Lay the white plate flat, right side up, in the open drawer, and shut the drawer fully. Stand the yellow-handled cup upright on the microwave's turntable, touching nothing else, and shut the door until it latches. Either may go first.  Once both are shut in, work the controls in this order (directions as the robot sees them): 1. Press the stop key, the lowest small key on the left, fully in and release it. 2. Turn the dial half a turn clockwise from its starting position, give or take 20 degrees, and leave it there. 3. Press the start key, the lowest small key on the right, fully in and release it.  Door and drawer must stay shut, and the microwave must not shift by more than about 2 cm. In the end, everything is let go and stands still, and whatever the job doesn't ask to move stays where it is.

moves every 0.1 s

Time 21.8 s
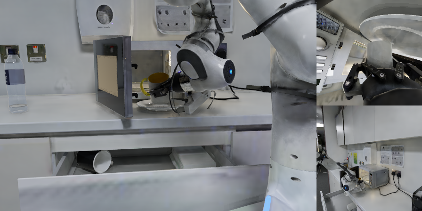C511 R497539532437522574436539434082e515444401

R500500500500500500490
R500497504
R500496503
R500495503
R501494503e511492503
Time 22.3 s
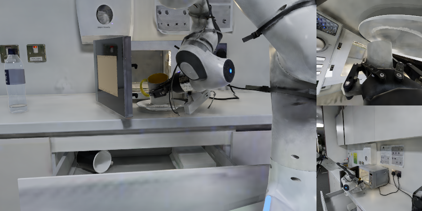C511 R497540532437524574437539433082e513446400

R501494503e512492504
R501493503
R502491503502501502490
R502491503503501502490
R502490502503501502490
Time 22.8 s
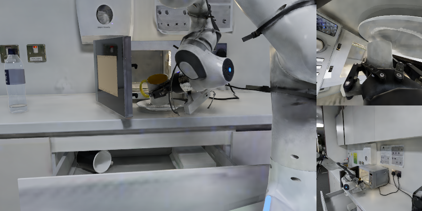C511 R497541533437525573437539433082e513445400

R502490502503501502490
R502476502497505504490
R501462501490509506490
R498450504486513509490e530468475
R494440507485515512490e531468475
R490442517486517515490
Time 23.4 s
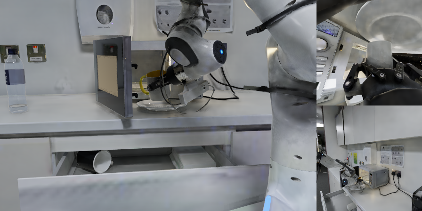C511 R496536533446537575428526435082e517441396

R488450524487518517490
R486460535489517516490
R482467543491515515490
R483472544493513512490
R484477550496510509490
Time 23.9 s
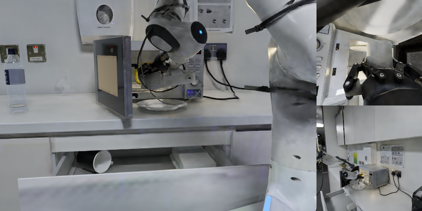C511 R489529541454543578416506447082e517441398

R483481553499508507490
R481483556500506505490
R486484545501504504490
R484485546502503503490
R482484548503503503490
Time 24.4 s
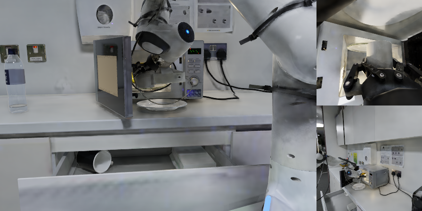C511 R483529554456544578413502450082e511450406

R480482552503503503490
R479482553503502503490
R480483550503502503490
R485482542503502503490
R487484536503502503490
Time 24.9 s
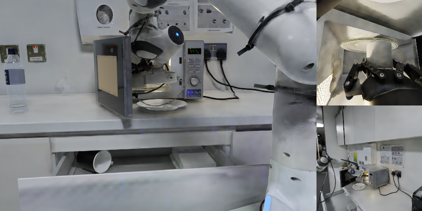C511 R476531567456545578413501451082e508460415

R489484531504502503490
R490483527504501503490
R491484524503501502490
R493482520503501502490
R494483517503501503490
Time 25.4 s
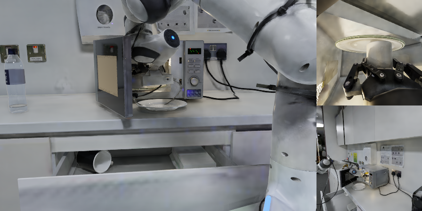C511 R473533573457545578413502451082e507467420

R496485514503501503490
R497487512503501503490
R497490510503501503490
R498491509503501503490
R498491509503501503490
